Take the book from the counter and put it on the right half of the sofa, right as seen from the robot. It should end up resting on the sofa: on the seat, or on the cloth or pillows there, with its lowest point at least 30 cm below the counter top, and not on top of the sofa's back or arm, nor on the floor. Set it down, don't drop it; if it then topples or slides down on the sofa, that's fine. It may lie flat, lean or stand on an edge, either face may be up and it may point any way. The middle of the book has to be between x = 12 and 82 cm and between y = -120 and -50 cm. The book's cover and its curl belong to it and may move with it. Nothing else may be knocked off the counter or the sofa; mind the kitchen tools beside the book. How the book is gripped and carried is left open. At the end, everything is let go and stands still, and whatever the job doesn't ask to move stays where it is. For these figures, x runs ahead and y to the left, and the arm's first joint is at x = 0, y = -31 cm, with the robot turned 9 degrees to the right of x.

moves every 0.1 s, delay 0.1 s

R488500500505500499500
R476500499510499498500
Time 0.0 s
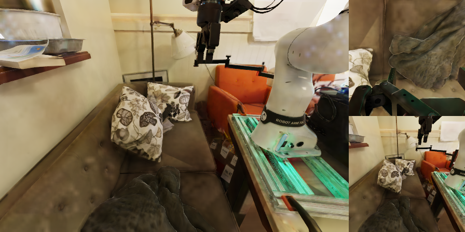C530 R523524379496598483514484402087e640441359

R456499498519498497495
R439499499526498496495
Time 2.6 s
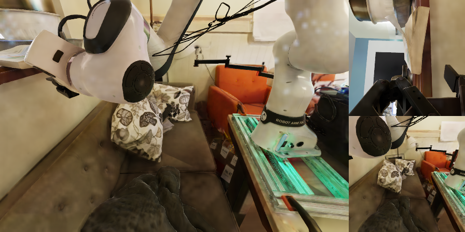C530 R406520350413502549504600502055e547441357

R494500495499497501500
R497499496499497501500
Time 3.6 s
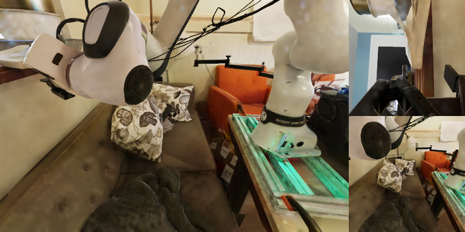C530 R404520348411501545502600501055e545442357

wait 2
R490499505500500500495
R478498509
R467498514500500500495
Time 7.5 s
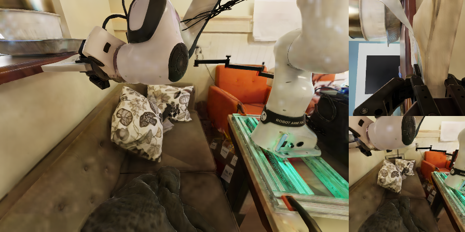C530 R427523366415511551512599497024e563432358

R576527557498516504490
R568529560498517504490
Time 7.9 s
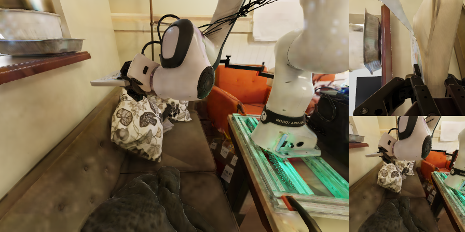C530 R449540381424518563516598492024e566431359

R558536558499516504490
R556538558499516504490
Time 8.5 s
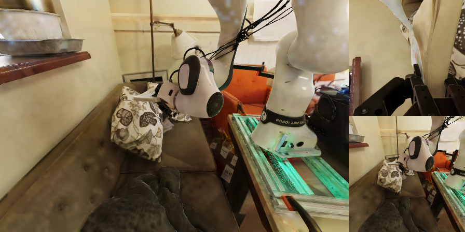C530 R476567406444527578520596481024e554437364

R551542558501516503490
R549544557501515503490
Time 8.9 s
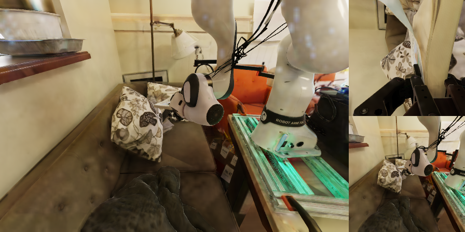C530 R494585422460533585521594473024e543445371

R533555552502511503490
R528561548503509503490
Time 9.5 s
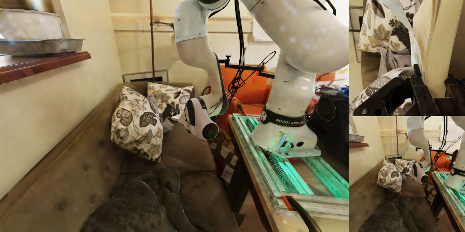C530 R513618438479540589520591464023e525472385

R497579522505501505490
R494575520506499506490
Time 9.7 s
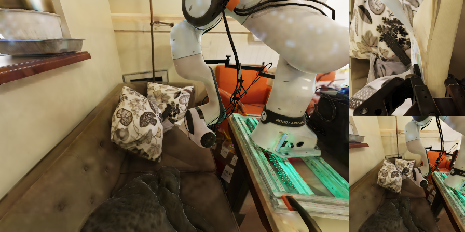C530 R516632440482541590520591463023e521485388

R492570519506499506490
R490556519507498506490
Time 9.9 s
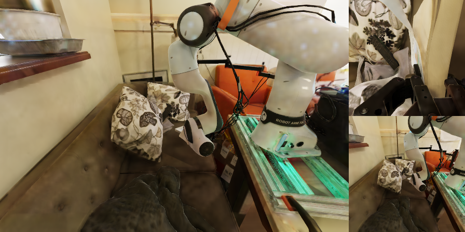C530 R517645441483541590520590462023e518498390

R489543518507498506490
R487526518507497506490
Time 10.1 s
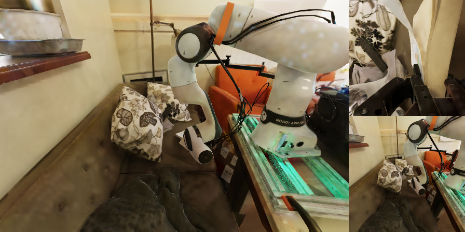C530 R518659441484541590520590462024e518511390

R485514517507497506490
R485507514504497505490
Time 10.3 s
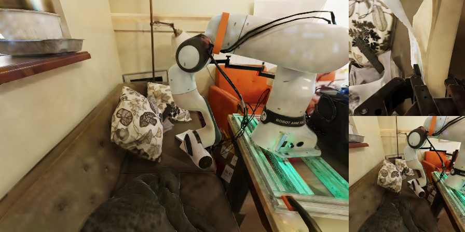C530 R519661442483538591518592465024e518516390

R485504512502497504490
R485502511501498503490
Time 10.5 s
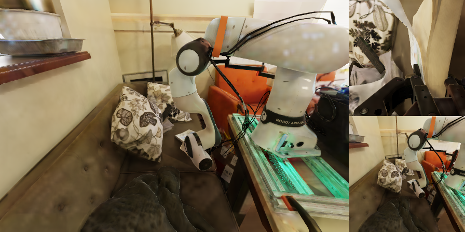C530 R518662443483536592517593466024e518518390

R486501510501497503490
R486501510501497503490
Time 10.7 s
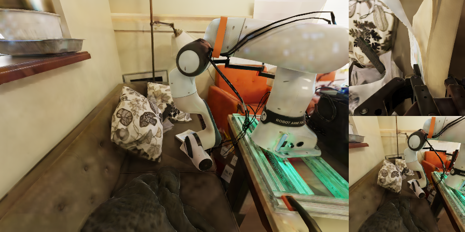C530 R518662443483536592517593467024e518519390

R486501510501497503490
R486501510501497503490
R486500510501497503490
R486500510501497503521
R486500509501497503521
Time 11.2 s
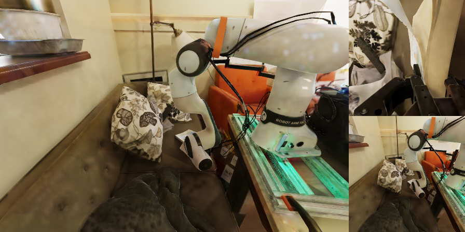C530 R518662443483536592517593467024e518519390

R487504502499497503521
R489504497499497502513
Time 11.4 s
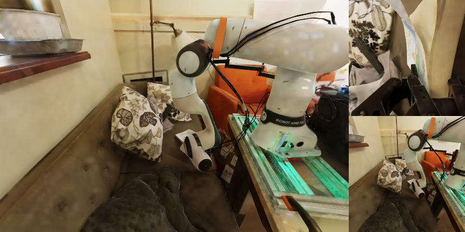C530 R518664443483537591517592466036e518520390

R494500488498498502500
R497496480498498501500
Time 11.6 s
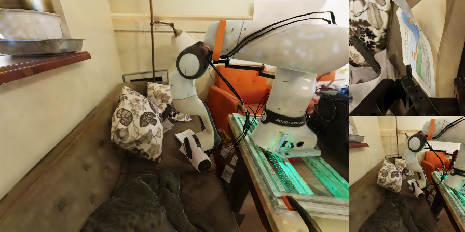C530 R517666442482538591517592464045e519521390

R498492472498498501500
R499487468498498501500
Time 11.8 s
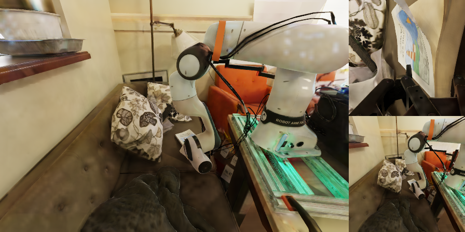C530 R518668438482541590517591462045e519522389

R502477463498498501500
R505467461498498501500
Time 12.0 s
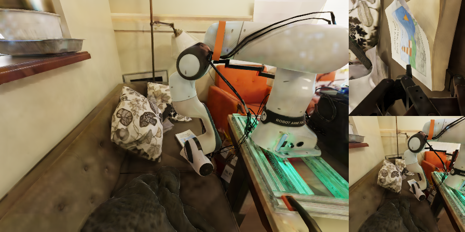C530 R518669434482543588518590460045e518522389

R504447464497499501513
R501429469497499502513
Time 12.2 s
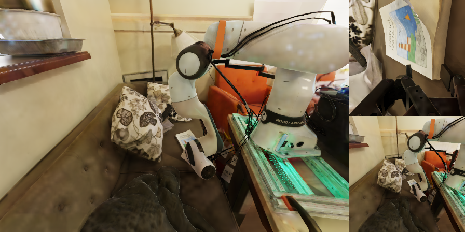C530 R520669427482546587520588457046e517520387

R498413481496499502525
R497404490496499502516
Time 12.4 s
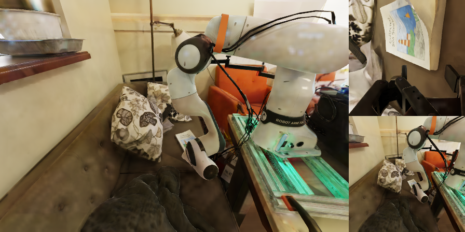C530 R520664422482549586521587455057e516514386

R498408496496500502524
R501414499496501502516
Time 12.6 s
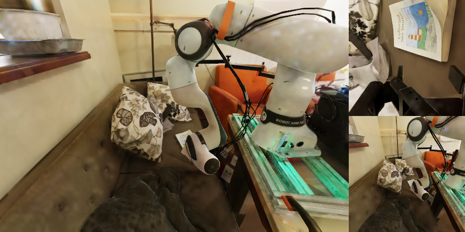C530 R518652420481551584521585452076e516501386

R503429499497501501511
R505442500
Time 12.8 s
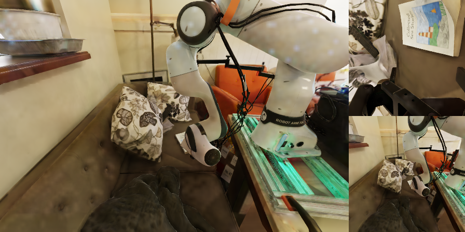C530 R517645419481553583520585451083e517493385

R506458501
R506469501
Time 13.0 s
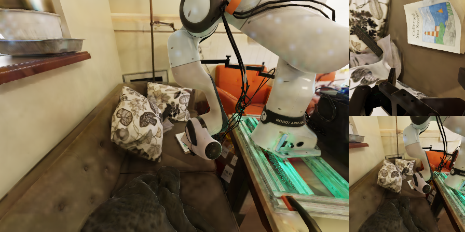C530 R517640419481554582520584449087e519487385

R505477502
R504480502
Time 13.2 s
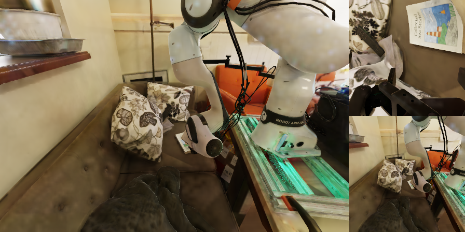C530 R518638419481554582520584449087e520484385

R503481502
R502481503
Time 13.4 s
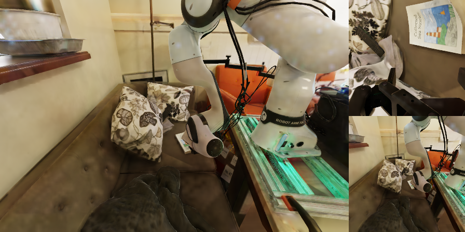C530 R518638419481554582520584449087e520484385

R501482503
R500485502
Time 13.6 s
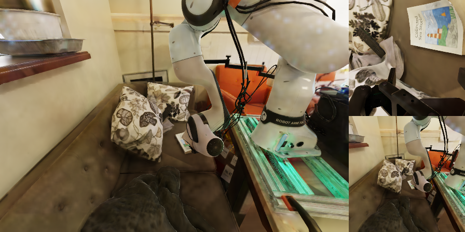C530 R519635419482554582520584449087e520482385

R500490502
R500496501
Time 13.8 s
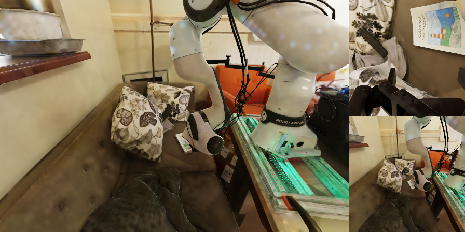C530 R519633419482554582520584450087e521480385

hold
R500503500
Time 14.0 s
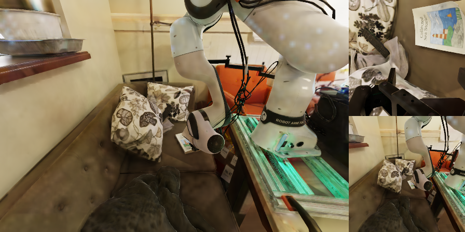C530 R519632419481554582520584450087e521479385

R499503500
R499503500
R499503500
R499503500
R499503500
R499503500
R499503501
R499503501
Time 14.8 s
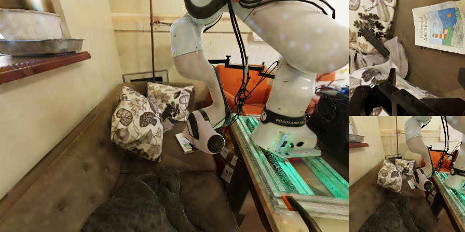C530 R519632419481554582520584450087e521479385

R500502501
hold
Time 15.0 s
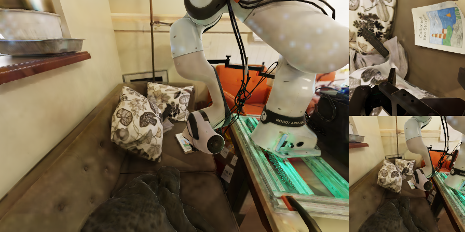C530 R518633419482554582520584450087e521480385

hold
hold
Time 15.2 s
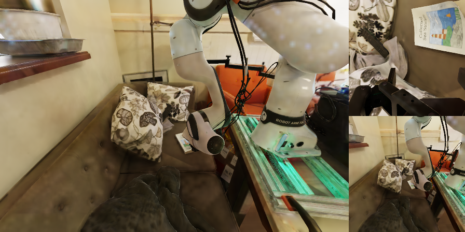C530 R519633419482553583520584450087e521480385

done
